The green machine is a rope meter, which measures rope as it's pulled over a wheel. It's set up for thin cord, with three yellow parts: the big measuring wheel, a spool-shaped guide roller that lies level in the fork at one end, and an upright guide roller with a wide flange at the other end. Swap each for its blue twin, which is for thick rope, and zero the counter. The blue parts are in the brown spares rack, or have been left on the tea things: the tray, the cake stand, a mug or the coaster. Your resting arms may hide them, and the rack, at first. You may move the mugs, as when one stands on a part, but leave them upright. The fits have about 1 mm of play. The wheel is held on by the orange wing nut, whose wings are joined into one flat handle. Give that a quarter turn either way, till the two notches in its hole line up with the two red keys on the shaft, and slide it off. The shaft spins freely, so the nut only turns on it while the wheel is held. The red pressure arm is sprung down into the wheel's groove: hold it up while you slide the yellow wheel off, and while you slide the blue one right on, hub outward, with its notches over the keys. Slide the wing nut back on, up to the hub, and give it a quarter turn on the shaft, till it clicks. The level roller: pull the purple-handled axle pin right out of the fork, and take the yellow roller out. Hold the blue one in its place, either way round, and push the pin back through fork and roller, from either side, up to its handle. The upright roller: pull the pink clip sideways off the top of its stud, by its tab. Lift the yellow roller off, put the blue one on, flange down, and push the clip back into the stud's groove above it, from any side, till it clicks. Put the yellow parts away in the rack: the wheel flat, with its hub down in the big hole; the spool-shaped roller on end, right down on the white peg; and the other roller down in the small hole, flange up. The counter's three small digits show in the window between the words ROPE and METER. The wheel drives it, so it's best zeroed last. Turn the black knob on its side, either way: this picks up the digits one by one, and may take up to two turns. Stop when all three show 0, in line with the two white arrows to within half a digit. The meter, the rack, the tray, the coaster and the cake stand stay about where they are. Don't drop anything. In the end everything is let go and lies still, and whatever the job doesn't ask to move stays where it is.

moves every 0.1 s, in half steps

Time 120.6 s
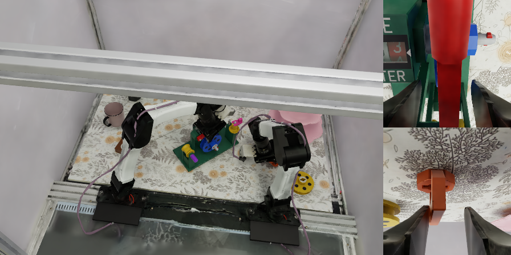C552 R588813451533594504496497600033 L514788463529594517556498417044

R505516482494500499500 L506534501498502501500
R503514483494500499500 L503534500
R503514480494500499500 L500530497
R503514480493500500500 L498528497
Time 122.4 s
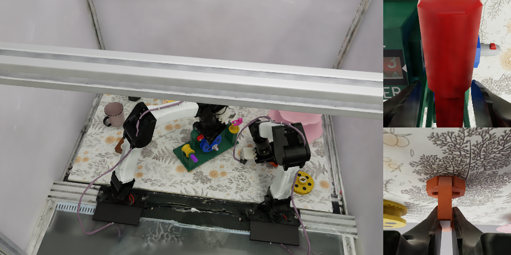C552 R589814448534594500496501600009 L515792463528594516555498416044

R497472502
R495466511
R495462518508500501491
R493458522511500502491
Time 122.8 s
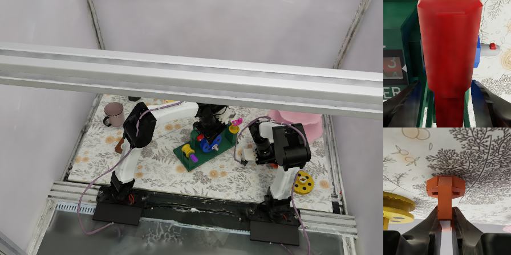C552 R590813446535594497496504600009 L515792463528595516555498416044

R494458526512500504491
R494464526511500502491
R494468523511500502491
R494474523510500503491
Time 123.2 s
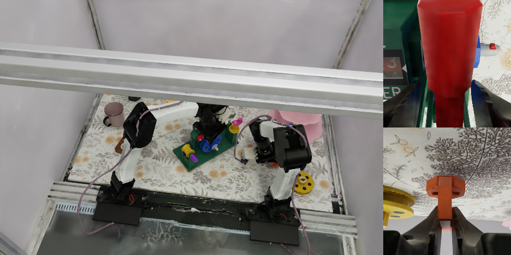C552 R590811446534594498496503600009 L515792463528595516555498416044

R494474523510500503491
R493474525511500502491
R493474525511498502491
R494478523511498502491
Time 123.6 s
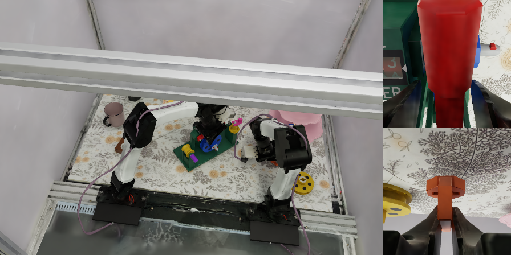C552 R589809448534594500496501600009 L515792463528595516555498416044

R496486515506500501491
R496494505
hold
R499504498
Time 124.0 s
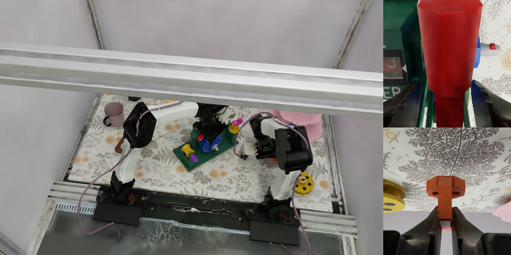C552 R589807449533594503496498600009 L515792463528595516555498416044

R500506497
R500506497
R500506497
R500506497
R502504499
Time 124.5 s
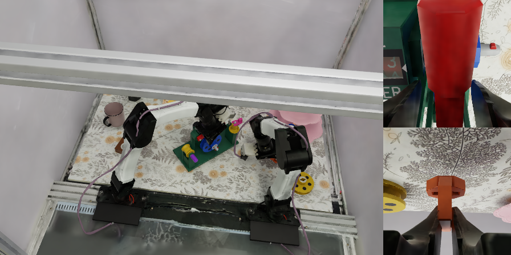C552 R589808449534594502496499600009 L514792463528595516555498416044

R500504500
hold
hold
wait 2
R479490498512502511491 L503498498
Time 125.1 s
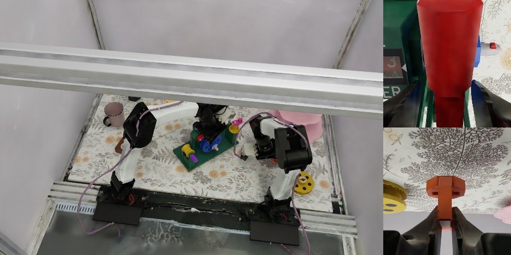C552 R589808449534594501496500600009 L514793463528595516555498416044

R456478497523504523491 L505496497501502502500
R439468494535508532491 L505496497
R430464491541508537491 L504494499
R427472490540510540491 L507490503
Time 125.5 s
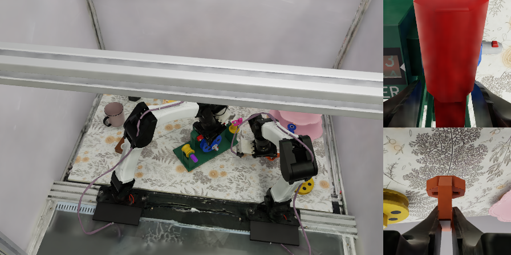C552 R582803448521596516499484599009 L514793463527595515555498417044

R429482489537512542491 L507488503
R427486493537514542491 L508488504
R426484496538514544491 L508488504
R423482498540514543491 L508488504
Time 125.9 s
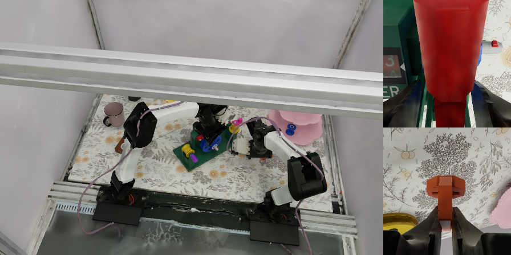C552 R572799446505595532508468594009 L514793463527595515555498417044

R423482502541514544491 L508488504
R425484504541514544491 L507490503
R424484507542516546491 L506494501
R423482508545516547491 L504498499
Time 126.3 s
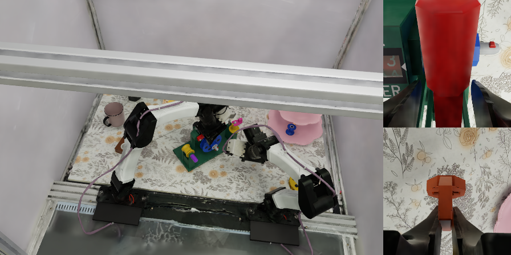C552 R562797444490587548518454587009 L514792463528595515555498416044

R422480511546516548491
R424478514546518548491
R429476518548522547491
R431474519548524547491
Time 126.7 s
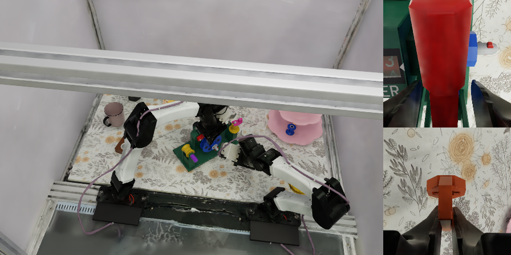C552 R551797442475575562530445578009 L515792463528595516555498416044

R432472521549524549491
R435470522551526552491
R436466523552528554491
R436464523554528555491
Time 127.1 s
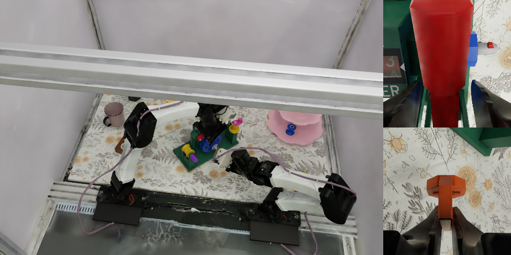C552 R541798440467558574542438567009 L515792463528595516555498416044

R434460524553528558491
R439458531551528562491
R444456535548528564491
R461446535539524558491
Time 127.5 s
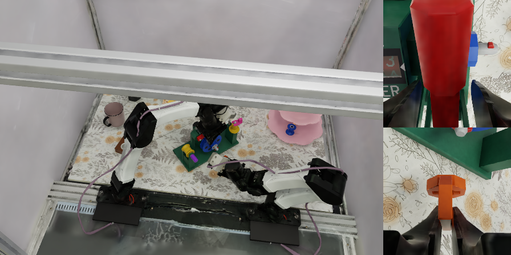C552 R533802441465541584554435554009 L515792463528595516555498416044

R473448531529520548491
R486452525522514538491
R493468517517510527491
R500490514509508516491
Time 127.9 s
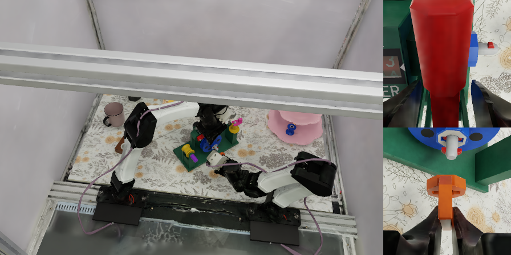C552 R529799444464531588562438548009 L515792463528595516555498416044

R504494512508508511491
R501492512508508511491
R500492514508506511491
R501492519508508511491
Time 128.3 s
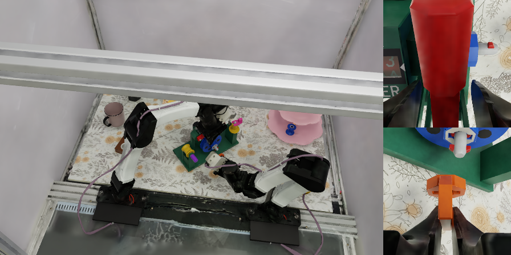C552 R529802444465532588562437548009 L515792463528595516555498416044

R501486519508508511491
R499482513508506511491
R497476510509504513491
R497474510510502515491
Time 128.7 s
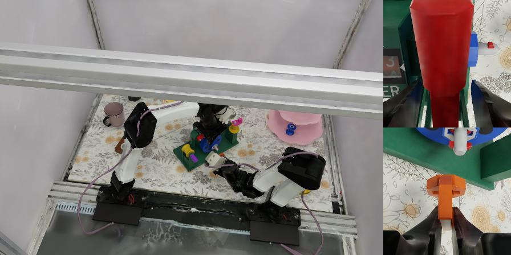C552 R529803445466533588562437547009 L515792463528595516555498416044

R497474510509502513491
R499476508508502511491
R499482506507502510491
R500486503506502508491
